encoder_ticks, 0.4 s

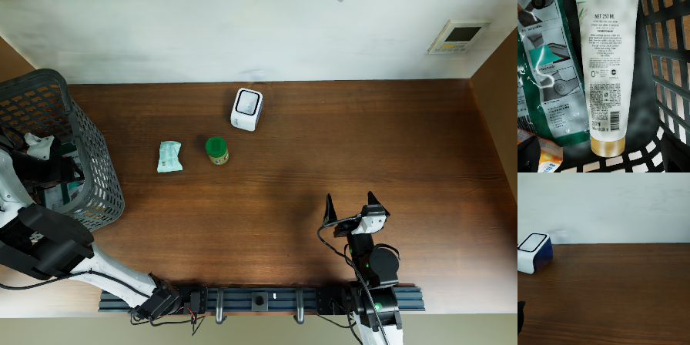R joints 4 1 1 -5 0 4, 244 -227 186, 99 9 -7, 9 -99 -6, 100. L joints 44 118 115 -82 7 31, 306 527 169, 13 -4 -99, 23 -97 7, 79. Camera 49 -7 860, 37 1 -93, 0 -100 -2
2099,2055,2062,1991,2052,2089,100,2549,3396,3356,1111,2125,2398,79

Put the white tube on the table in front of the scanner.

2099,2055,2062,1991,2052,2089,100,2550,3418,3353,1107,2128,2399,78
